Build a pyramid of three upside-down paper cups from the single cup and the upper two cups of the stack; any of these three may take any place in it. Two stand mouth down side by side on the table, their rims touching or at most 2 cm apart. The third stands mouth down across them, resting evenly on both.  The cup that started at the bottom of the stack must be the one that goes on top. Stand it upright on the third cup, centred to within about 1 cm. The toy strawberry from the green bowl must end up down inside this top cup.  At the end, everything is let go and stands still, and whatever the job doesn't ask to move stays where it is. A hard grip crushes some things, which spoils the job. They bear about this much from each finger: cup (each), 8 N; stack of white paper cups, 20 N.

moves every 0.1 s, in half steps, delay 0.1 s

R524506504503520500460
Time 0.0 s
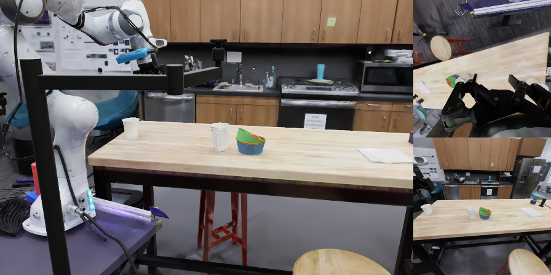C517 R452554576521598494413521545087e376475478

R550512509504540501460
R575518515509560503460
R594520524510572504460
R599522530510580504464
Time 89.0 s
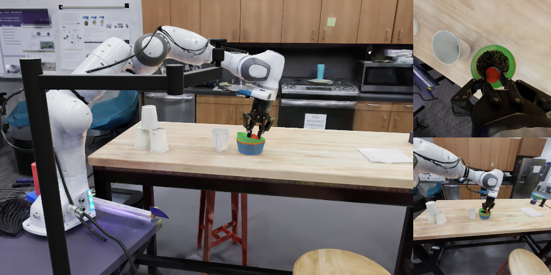C517 R548598582479598499592520533042e450513545

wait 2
R507468501
R514436500
R516392501500496500490
R516362501500492500490
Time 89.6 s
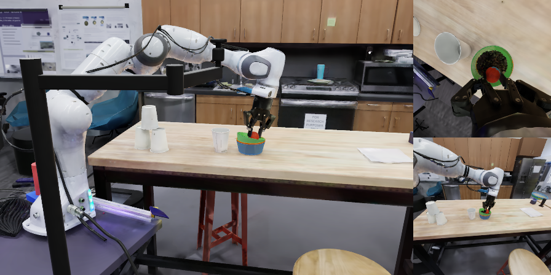C517 R549594583480598499593519532042e450513544

R483384506500476494490
R463426506500470492490
R418460512500452489490
R421488512500458492490
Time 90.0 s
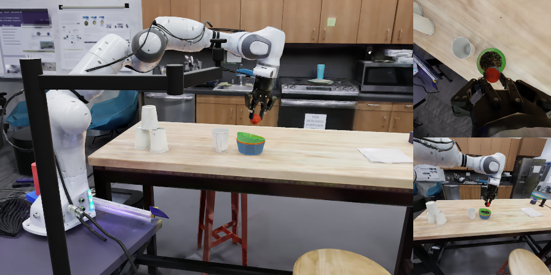C517 R549576584483599499590515541042e448508541

R388494514503446489490
R367494510507434484490
R346492506510424482490
R325488505511418483490
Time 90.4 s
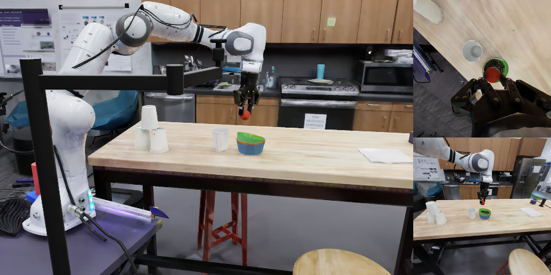C517 R537573589493600497577508563042e434494541

R344522490507436490490
R378560476504454496490
R432572470503474497490
R474562472503486497490
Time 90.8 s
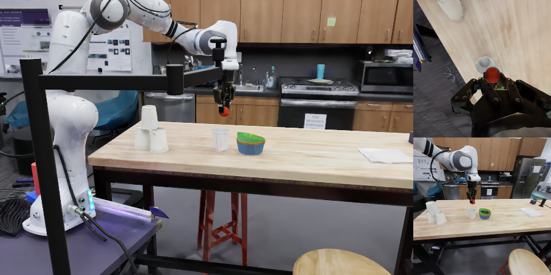C517 R517574592499600499556501583042e419480531

R497538480501492496490
R507516487501494496490
R511502491501496496490
R513496493
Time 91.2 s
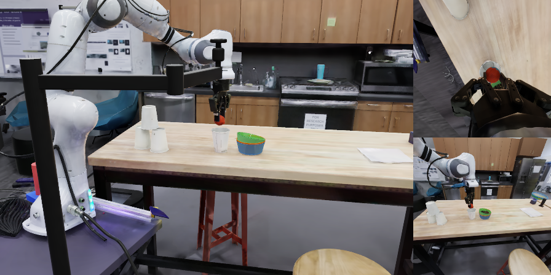C517 R514580590499600499553501585042e417479529

R513494493
R513496493
R510498493
R508500491
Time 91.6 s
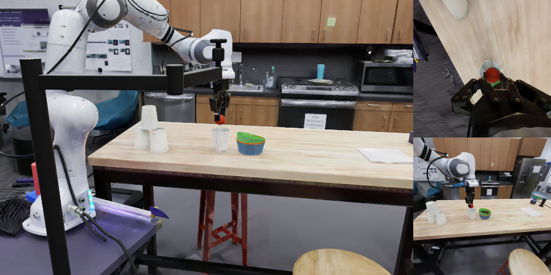C517 R514580590500600500552500585042e417479529

R507500493
R504500496
hold
hold
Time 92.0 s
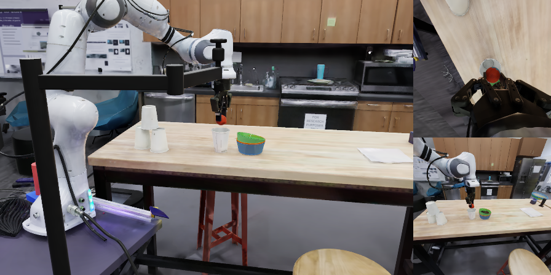C517 R515580589501600500552500586042e417479529

hold
hold
hold
hold
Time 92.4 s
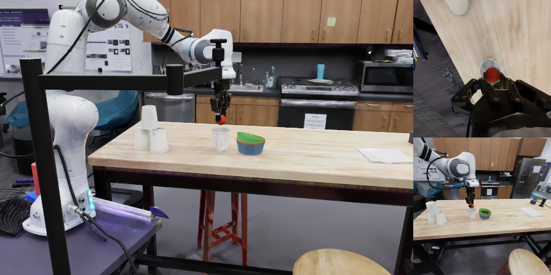C517 R515580589501600500551500586042e417479529

hold
R500518500
R500536500
R499554501
R500564503
R500564506
R500558508
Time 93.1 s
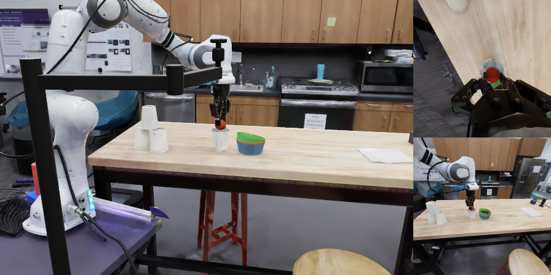C517 R515586588501600499552500586042e418479530

R500550511
R500546514
R500532514
R500522514
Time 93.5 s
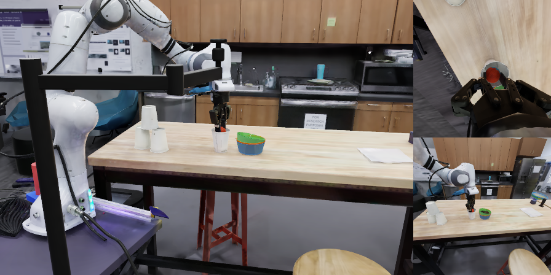C517 R515592587502600498552501586042e419480532

R500512514504500504514
R500508514504500504505
R500508514504500504505
R502508510
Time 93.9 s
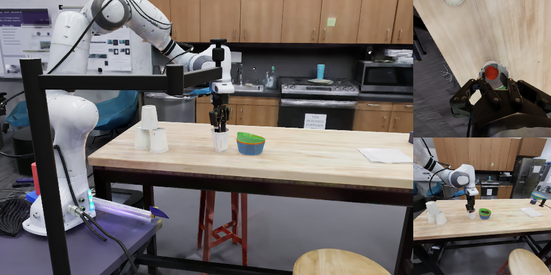C517 R514594588501600499551500586047e419481533

R506506506
R509502503
R509500503
R504498501
